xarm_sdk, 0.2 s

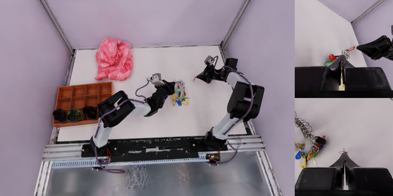R 404 -296 107, 53 74 -41, 81 -58 -1, 2. L 347 -125 129, 90 -43 -8, -25 -65 72, 2. Camera -177 47 947, 47 -2 -89, -5 -100 0
right.set_servo_cartesian([403.6, -295.7, 107.5, -178.9, -65.6, 53.2])
right.set_gripper_position(19)
left.set_servo_cartesian([347.1, -125.2, 129.3, 96.1, -43.8, 60.3])
left.set_gripper_position(19)

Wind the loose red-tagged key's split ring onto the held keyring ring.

right.set_servo_cartesian([407.8, -284.7, 114.6, -177.0, -65.2, 58.5])
right.set_gripper_position(0)
left.set_servo_cartesian([353.6, -143.5, 104.8, 99.3, -44.9, 58.5])
left.set_gripper_position(0)
